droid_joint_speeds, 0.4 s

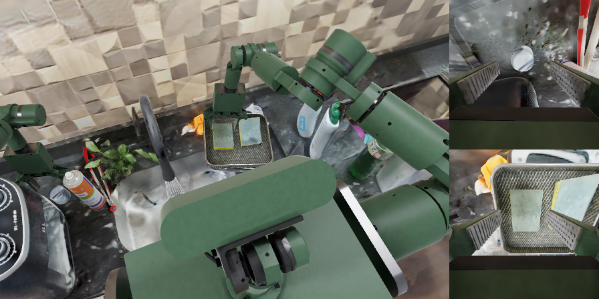R joints 10 117 55 46 51 60 11, 595 -164 119, 6 9 -99, -29 -95 -11, 79. L joints -15 76 61 -51 -141 69 -2, 593 446 81, -12 8 -99, -22 -97 -5, 85. Torso joints 344. Base. Camera 17 53 1031, 46 -18 -87, -36 -93 0

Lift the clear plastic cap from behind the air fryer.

[0.00, 0.00, 0.00, 0.00, 0.00, 0.00, 0.00, 0.06, 0.04, 0.01, 0.04, -0.02, 0.02, -0.12, -0.08, 0.14, 0.000, 0.000, 0.000, 0.000]
